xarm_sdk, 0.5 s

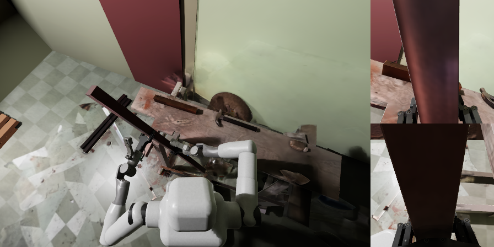R 402 133 -70, 30 69 -66, 93 -36 5, 46. L 438 252 190, 93 -38 -3, -33 -85 41, 53. Camera 64 20 1174, 40 1 -92, 0 -100 -1
right.set_servo_cartesian([402.0, 132.9, -70.0, 176.0, -48.9, 72.0])
right.set_gripper_position(538)
left.set_servo_cartesian([437.5, 252.3, 189.5, 94.6, -65.4, 63.6])
left.set_gripper_position(617)

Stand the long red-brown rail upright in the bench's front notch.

right.set_servo_cartesian([402.3, 133.7, -144.9, 177.4, -64.7, 70.5])
right.set_gripper_position(0)
left.set_servo_cartesian([416.6, 178.7, 139.9, 106.8, -79.7, 50.8])
left.set_gripper_position(611)
